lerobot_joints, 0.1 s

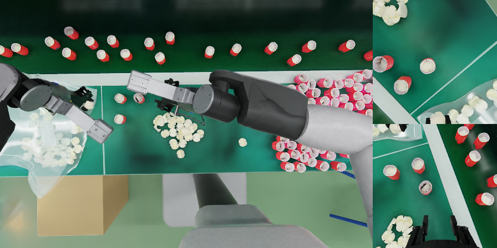R joints 56 10 -79 -90 64 61 -11, 369 182 86, 19 49 -85, 94 -33 2, 38. L joints -103 78 126 -97 7 -19 -66, 344 404 75, -1 -1 -100, -79 62 0, 25. Camera 281 117 731, 0 -1 -100, -1 -100 1
{"right_j1.pos": 55.7, "right_j2.pos": 9.6, "right_j3.pos": -78.6, "right_j4.pos": -90.0, "right_j5.pos": 64.0, "right_j6.pos": 61.4, "right_j7.pos": -10.7, "right_grip.pos": 54, "left_j1.pos": -102.8, "left_j2.pos": 77.8, "left_j3.pos": 126.3, "left_j4.pos": -97.0, "left_j5.pos": 7.1, "left_j6.pos": -19.1, "left_j7.pos": -65.8, "left_grip.pos": 35}

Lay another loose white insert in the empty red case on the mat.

{"right_j1.pos": 48.2, "right_j2.pos": 20.4, "right_j3.pos": -71.1, "right_j4.pos": -101.3, "right_j5.pos": 69.7, "right_j6.pos": 66.1, "right_j7.pos": -20.9, "right_grip.pos": 53, "left_j1.pos": -101.4, "left_j2.pos": 74.3, "left_j3.pos": 125.5, "left_j4.pos": -94.3, "left_j5.pos": -5.2, "left_j6.pos": -11.7, "left_j7.pos": -67.1, "left_grip.pos": 25}
